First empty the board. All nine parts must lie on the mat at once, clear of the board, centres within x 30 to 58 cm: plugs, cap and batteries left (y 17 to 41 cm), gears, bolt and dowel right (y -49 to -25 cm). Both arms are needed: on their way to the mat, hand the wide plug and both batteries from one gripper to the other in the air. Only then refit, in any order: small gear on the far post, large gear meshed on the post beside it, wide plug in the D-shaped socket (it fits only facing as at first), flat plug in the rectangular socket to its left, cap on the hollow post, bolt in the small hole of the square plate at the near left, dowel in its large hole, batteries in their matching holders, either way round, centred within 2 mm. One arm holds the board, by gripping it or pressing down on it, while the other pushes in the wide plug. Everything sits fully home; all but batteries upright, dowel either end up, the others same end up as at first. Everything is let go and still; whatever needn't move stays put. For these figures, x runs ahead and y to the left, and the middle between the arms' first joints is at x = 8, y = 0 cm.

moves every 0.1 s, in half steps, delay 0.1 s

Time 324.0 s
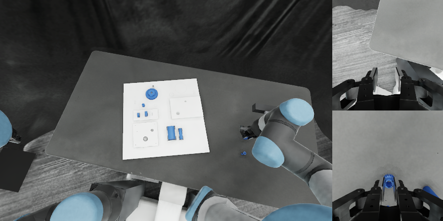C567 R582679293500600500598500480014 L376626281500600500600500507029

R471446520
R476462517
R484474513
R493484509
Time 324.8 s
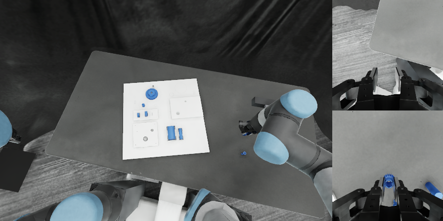C567 R578672295500600500598500480014 L376626281500600500600500507029

hold
hold
hold
hold
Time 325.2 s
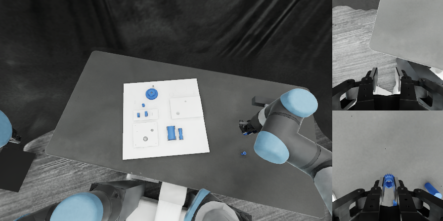C567 R578671296500600500598500480014 L376626281500600500600500507029

hold
R497500508
R488496528
R470490563500502500490
R447486606498504499490
R413484648497506500490
R373484685497508500490
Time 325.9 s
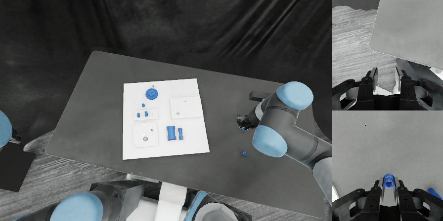C567 R575670303500600501598500479014 L376626281500600500600500507029

R328488711499510502490
R353494666500508500490
R315502672500510500490
R274512668500510500490
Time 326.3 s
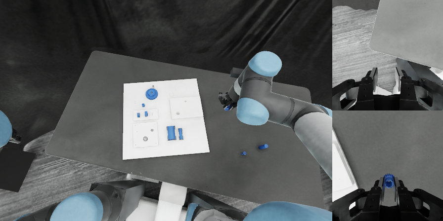C567 R559668325500600500597500476014 L376626281500600500600500507029

R312512631500508500490
R269520630499508502490
R235528619499508502490
R282526588499506502490
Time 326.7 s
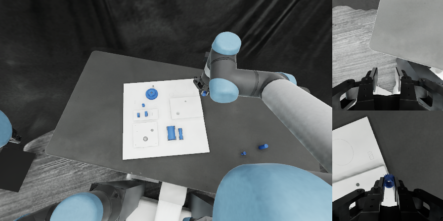C567 R535668343500600501596500472014 L376626281500600500600500507029

R254534578499508502490
R243540559498508499490
R297534540498506499490
R294536528498506499490
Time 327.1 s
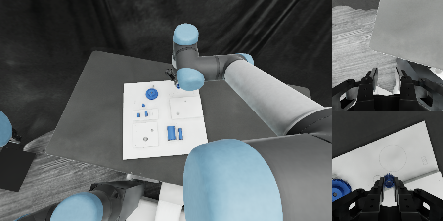C567 R506671354500600501595500469014 L376626281500600500600500507029

R317534515
R349530507
R393524502
R434518499
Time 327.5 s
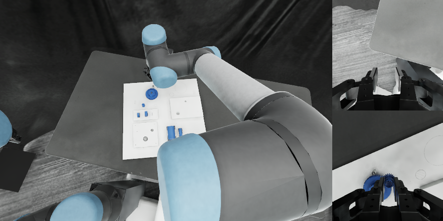C567 R483674357501600500595500467014 L376626281500600500600500507029

R466514498
R484510498
R494508498
R501506498
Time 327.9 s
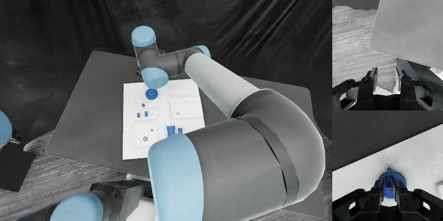C567 R477676357501600500594499467014 L376626281500600500600500507029

R506502499
R507500501
R507498501
R507498501
R504498501
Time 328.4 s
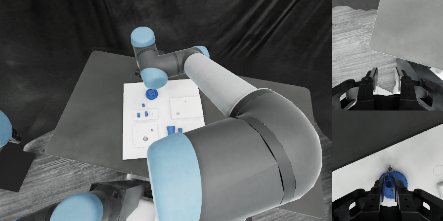C567 R476677357501600500594499467014 L376626281500600500600500507029

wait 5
R500498500
R500500503
R502502504
R502502507
R504502508
R503504510
R503504510
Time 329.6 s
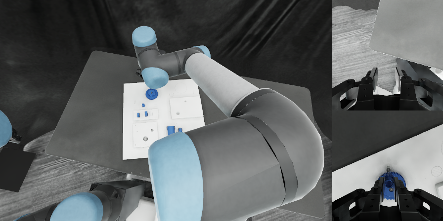C567 R477676357501600500594499467014 L376626281500600500600500507029

R501506511
R501506511
R501506511
R501508511
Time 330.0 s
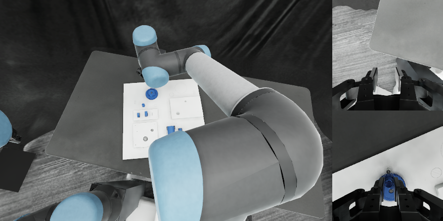C567 R478676358501600500594499467014 L376626281500600500600500507029

R501508511
R503508512
R504508511
R504508511
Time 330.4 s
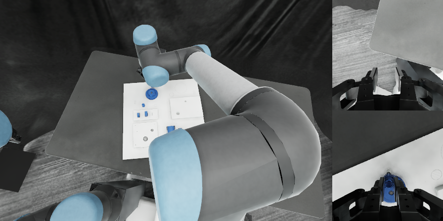C567 R478676359501600500594499467014 L376626281500600500600500507029

R503508510
R501508508
R501510506
R499512504
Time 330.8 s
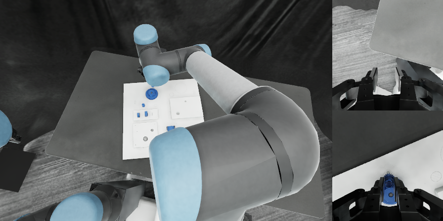C567 R478677359501600500594499467014 L376626281500600500600500507029

R499512504
R499514504
R499514504
R499512504
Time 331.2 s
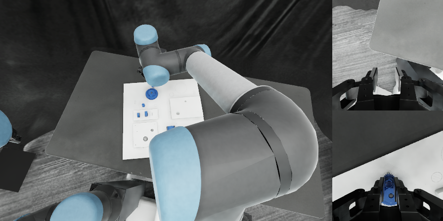C567 R478677360501600500594499467014 L376626281500600500600500507029

R500512503
R500512503
R500510503
R499508502
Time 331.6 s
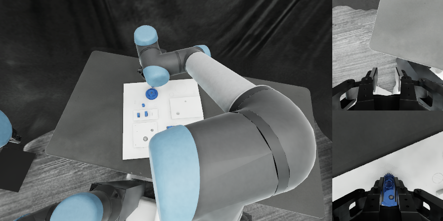C567 R478678360501600500594499467014 L376626281500600500600500507029

R499506502
R499506502
R499506502
R499504502
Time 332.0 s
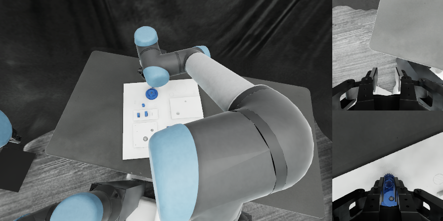C567 R478679360501600500594499467014 L376626281500600500600500507029

R500504500
R500504500
R500504500
R500506500
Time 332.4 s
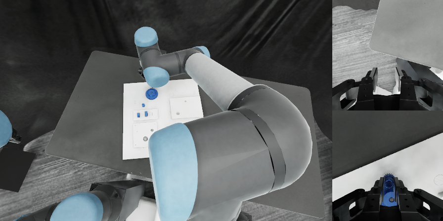C567 R478680360501600500594499467014 L376626281500600500600500507029

R501506498
R500508497
R500500500
hold
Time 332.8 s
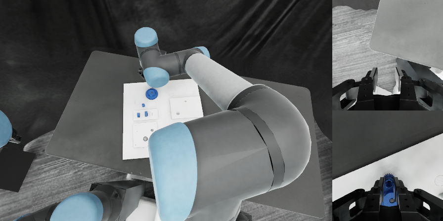C567 R478680360501600500594499467014 L376626281500600500600500507029

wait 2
R501500498
hold
R501502498
hold
R500504497
R500506497
R500506497
R500508497
R500510497
R500510497
R500510497
R500512497
R500510497
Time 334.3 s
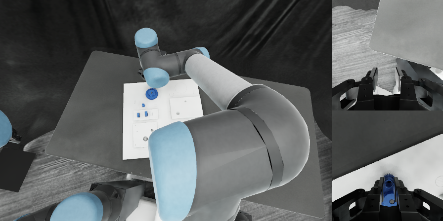C567 R478681360501600500594499467014 L376626281500600500600500507029

R500512497
R500512497
R500510497
R500510497
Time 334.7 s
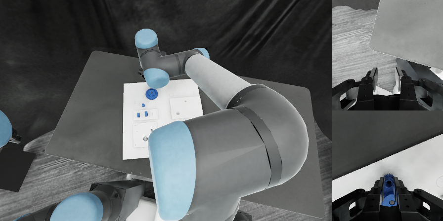C567 R478682360501600500594499467014 L376626281500600500600500507029

R500510497
R500510497
R500510497
R500510497
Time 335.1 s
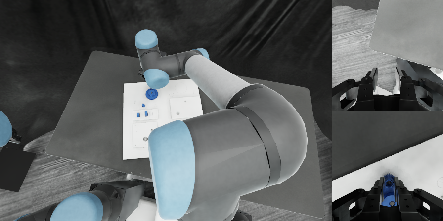C567 R478683360501600500594499467014 L376626281500600500600500507029

R500508497
R500508497
R500508497
R500508497
R500508497
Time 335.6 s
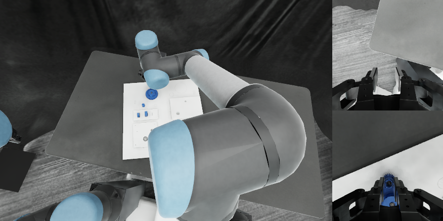C567 R478683360501600500594499467014 L376626281500600500600500507029

R500508497
R501506498
R500500500
hold
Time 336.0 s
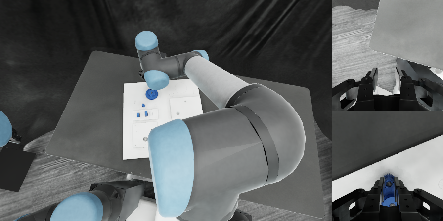C567 R478684360501600500594500467014 L376626281500600500600500507029

R500498500
hold
R501498498500500500514
R500498500500500500514
R500498500500500500514
R500498500500500500514
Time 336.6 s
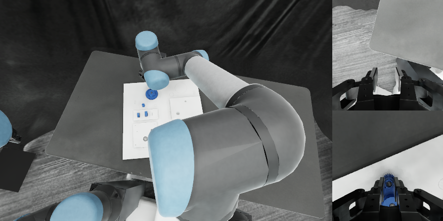C567 R478684360501600500594500467015 L376626281500600500600500507029

R500496500500500500512
hold
R500488500
R500480500
R500464500500492500500
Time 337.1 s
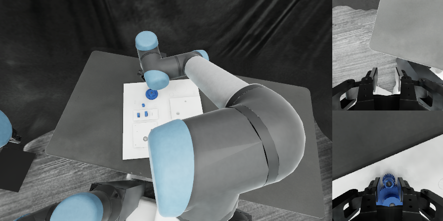C567 R478684360501600500594499467028 L376626281500600500600500507029

R500446500500484500500
R505438497502478501500
R512434492502472501500
R520440488502470501500
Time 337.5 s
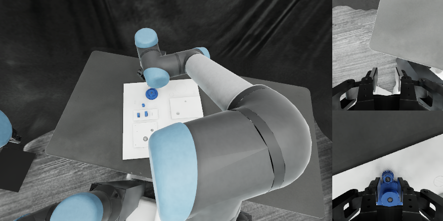C567 R479680359501600499596499472028 L376626281500600500600500507029

R528448481502470501500
R522462485502476501500
R517472488502484501500
R509482495500490500500
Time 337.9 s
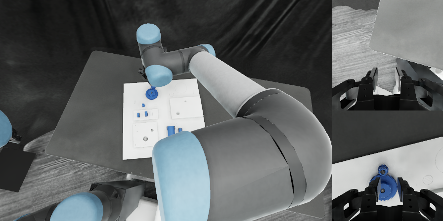C567 R481675357501600500599499484028 L376626281500600500600500507029

R505486497
R503490500
R502490501
R502492501
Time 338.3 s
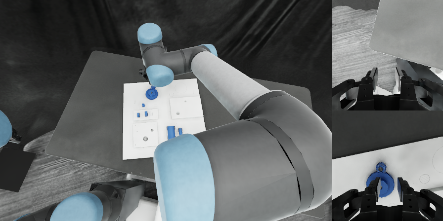C567 R482674357501600499599499487028 L376626281500600500600500507029

R500492503
R500494503
R500496503
hold
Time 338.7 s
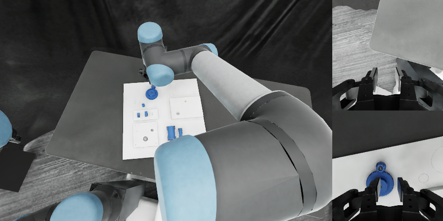C567 R482673357501600499599499487028 L376626281500600500600500507029

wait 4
R510502500
R544498496
R591492491500498500500
R651484477500496500500
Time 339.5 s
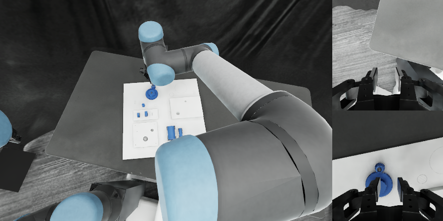C567 R484672357501600500599499487028 L376626281500600500600500507029

R707480458500492500500
R756478432500490500500
R709484439500492500500
R731486412500490500500
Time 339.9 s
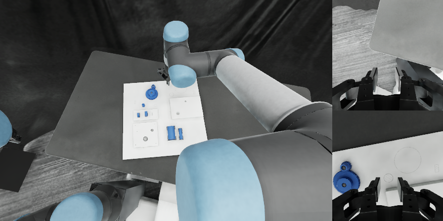C567 R506669354500600500599500489028 L376626281500600500600500507029

R743488381499490502500
R695494397499492502500
R711498363499490502500
R711506331499488502500
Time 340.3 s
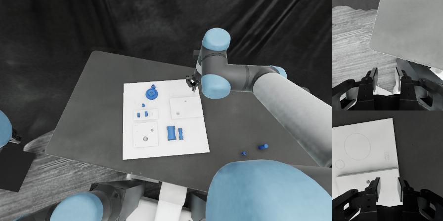C567 R534667343500600500600500493028 L376626281500600500600500507029

R664506357500490500500
R666514326500490500500
R655522304500488500500
R618522338499490502500
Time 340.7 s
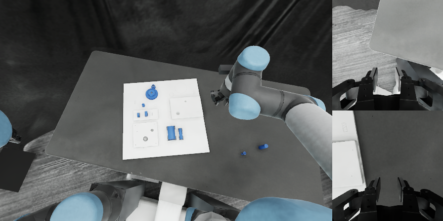C567 R557667325500600500600500497028 L376626281500600500600500507029

R607530320499490502500
R591538312499490502500
R575546302499490502500
R559552304500490500500
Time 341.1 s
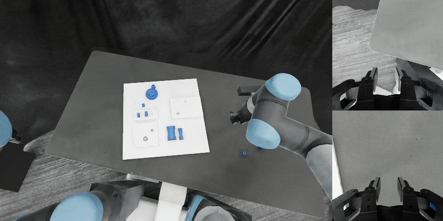C567 R572670303500600500600500501028 L376626281500600500600500507029

R537552322500490500500
R520548352500492500500
R507538391499494502500
R502526430
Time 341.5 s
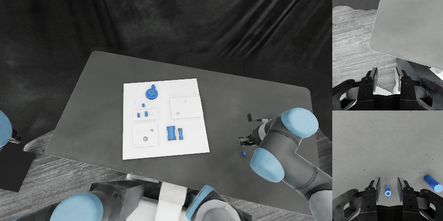C567 R578675284500600501600500505028 L376626281500600500600500507029

R497518459
R496512479
R494508488
R495506493
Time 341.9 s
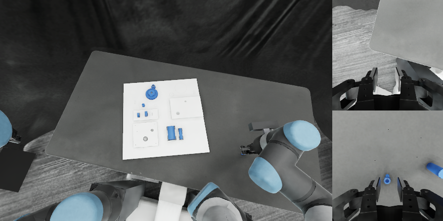C567 R578678276500600500600500506028 L376626281500600500600500507029

R495504493
R495504496
R497504498
hold
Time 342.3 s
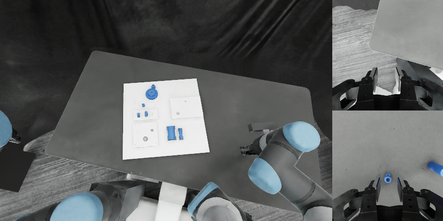C567 R578678275500600500600500506028 L376626281500600500600500507029

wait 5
R500502500
R500504500
R500506500
R500508500
R500508500
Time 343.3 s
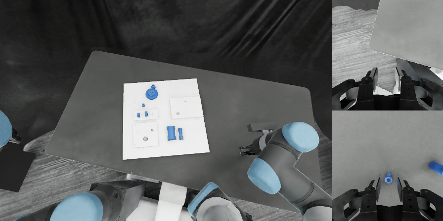C567 R578679275500600500600500506028 L376626281500600500600500507029

R500508500
R498508499
R498510499
R498510499
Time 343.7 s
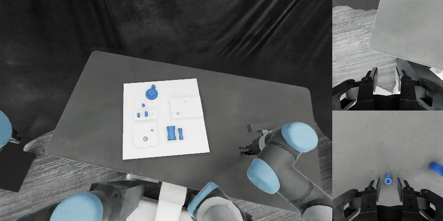C567 R578680275500600500600500506028 L376626281500600500600500507029

R498510499
R498508499
R498508499
R498508499
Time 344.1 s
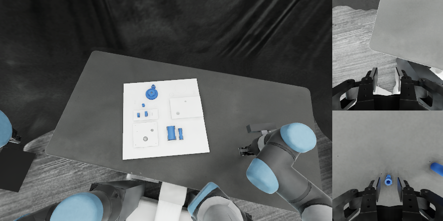C567 R578681275500600500600500506028 L376626281500600500600500507029

R498508499
R498510499
R498510499
R498510499
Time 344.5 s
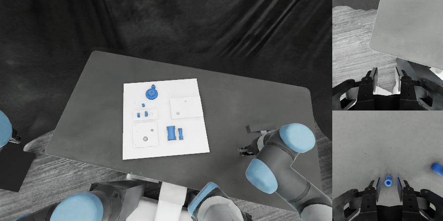C567 R578682275500600500600500506028 L376626281500600500600500507029

R498510499
R498508499
R498508499
R498508499
